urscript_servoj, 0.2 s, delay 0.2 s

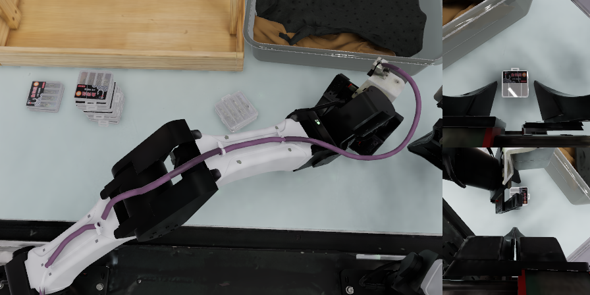R joints -34 73 43 -49 -49 -74, 240 -335 107, 52 57 -64, 73 -68 -1, 0. L joints -64 146 115 -6 -18 -14, 324 -258 33, 61 -55 -57, -67 -74 1, 87. Camera 0 -1 708, 36 1 -93, 1 -100 -1
servoj([-0.5851, 1.2673, 0.7545, -0.8619, -0.8604, -1.2985]) # right
rq_move(255) # right
servoj([-1.1224, 2.5558, 2.0103, -0.1079, -0.3061, -0.2377]) # left
rq_move(2) # left

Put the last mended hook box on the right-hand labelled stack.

servoj([-0.5959, 1.2711, 0.7577, -0.8447, -0.8461, -1.2926]) # right
servoj([-1.1231, 2.5758, 2.0035, -0.0936, -0.3148, -0.2288]) # left
rq_move(0) # left
